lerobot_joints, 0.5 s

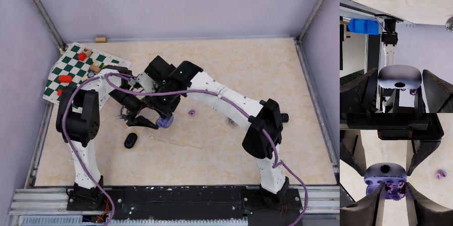R joints 52 116 115 -65 -6 -10, 270 58 164, 13 39 -91, 89 -44 -6, 29. L joints -14 116 82 -77 52 -70, 263 81 125, -42 -70 -57, 89 -45 -10, 65. Camera -156 10 960, 47 3 -88, 0 -100 -4
{"right_j1.pos": 52.0, "right_j2.pos": 115.6, "right_j3.pos": 114.6, "right_j4.pos": -65.0, "right_j5.pos": -6.2, "right_j6.pos": -9.8, "right_grip.pos": 33, "left_j1.pos": -14.0, "left_j2.pos": 115.7, "left_j3.pos": 82.1, "left_j4.pos": -77.3, "left_j5.pos": 51.9, "left_j6.pos": -70.2, "left_grip.pos": 74}

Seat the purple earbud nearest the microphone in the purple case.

{"right_j1.pos": 52.0, "right_j2.pos": 116.1, "right_j3.pos": 114.6, "right_j4.pos": -65.0, "right_j5.pos": -6.0, "right_j6.pos": -9.5, "right_grip.pos": 26, "left_j1.pos": -14.0, "left_j2.pos": 115.7, "left_j3.pos": 82.1, "left_j4.pos": -77.3, "left_j5.pos": 51.8, "left_j6.pos": -70.2, "left_grip.pos": 27}
